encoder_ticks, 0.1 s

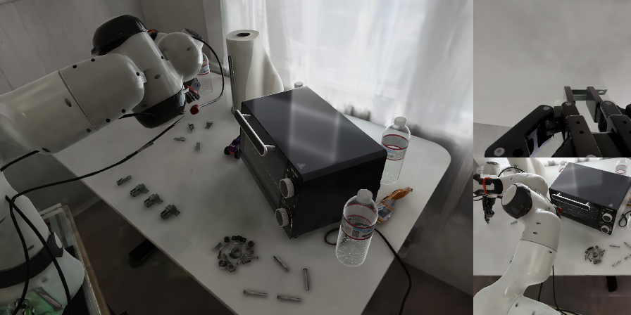R joints 1 79 63 -77 -32 117 -88, 416 555 48, -51 31 -80, -58 -81 5, 21. Camera 190 -541 647, 35 70 -62, 86 -51 -9
2058,2946,2762,1169,1681,3377,1044,21

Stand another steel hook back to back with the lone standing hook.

1973,2876,2753,1002,1695,3471,1228,0
